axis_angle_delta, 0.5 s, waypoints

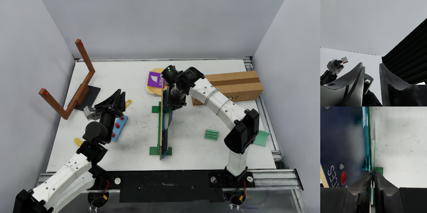R 288 -41 194, 30 12 -95, -8 -98 -15, 3. L 280 176 320, 98 -12 17, -11 43 89, 23. Camera -161 5 959, 51 1 -86, -1 -100 -2

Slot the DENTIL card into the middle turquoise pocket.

right position: -1.1 1.6 0.2; rotation: 0.40 -0.10 0.91 3.4; gripper: 0.0
left position: 0.0 0.0 0.0; gripper: 2.4
